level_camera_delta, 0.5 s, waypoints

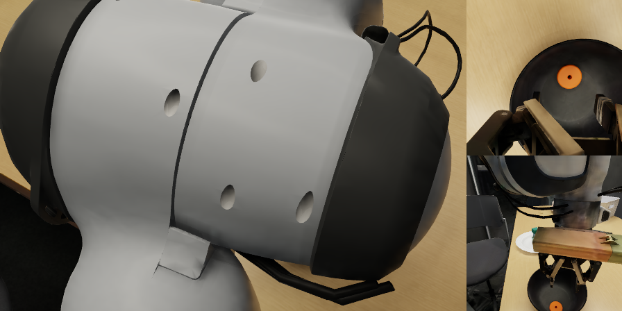R 130 760 577, 4 99 -11, -81 -4 -59, 61. Camera 856, 0 77 64, 100 0 0

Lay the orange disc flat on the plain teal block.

R490511487504489499500
